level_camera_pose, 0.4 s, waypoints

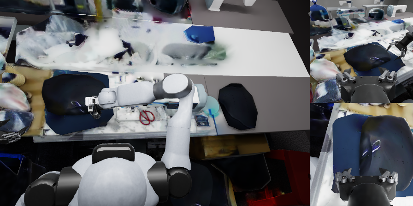R -193 1065 420, -39 90 17, -17 -25 95, 90. L -473 889 257, 27 58 77, 95 -4 -31, 90. Camera 1137, 16 90 41, 98 -18 0
R452766355461590517483475595090 L382722314527558577595496469090

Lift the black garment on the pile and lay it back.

R451770355461590517483474595059
